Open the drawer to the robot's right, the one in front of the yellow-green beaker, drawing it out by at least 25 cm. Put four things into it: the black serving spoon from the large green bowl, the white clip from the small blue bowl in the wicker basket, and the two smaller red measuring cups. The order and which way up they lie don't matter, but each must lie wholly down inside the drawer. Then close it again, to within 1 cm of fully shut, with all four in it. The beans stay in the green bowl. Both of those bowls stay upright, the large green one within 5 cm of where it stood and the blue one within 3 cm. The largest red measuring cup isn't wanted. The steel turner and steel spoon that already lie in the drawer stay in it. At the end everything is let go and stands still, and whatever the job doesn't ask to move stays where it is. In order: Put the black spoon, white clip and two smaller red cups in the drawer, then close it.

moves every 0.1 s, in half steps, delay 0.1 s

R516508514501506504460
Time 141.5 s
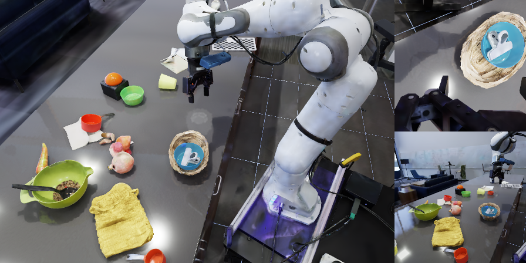C547 R505680454506593465436477427084e584583397

R534518529499512508460
R563532550498522516460
R577538559498528518460
R586546569498532523469
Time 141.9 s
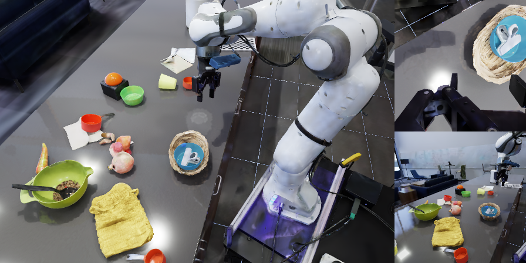C547 R516686464493593464427470438054e587583397

R586548573498532523478
R588548576500534523487
R588548576498532523500
R587548578498532523500
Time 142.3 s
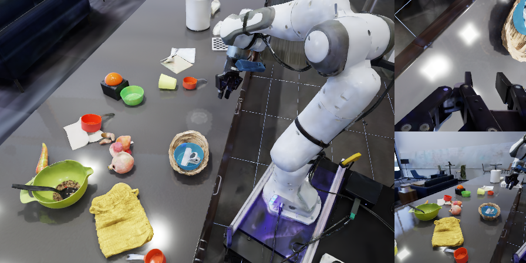C547 R535695479469590468420457457032e590583399

R586550580498532523500
R586548580500534523500
R586546580498534523500
R587548582498532523500
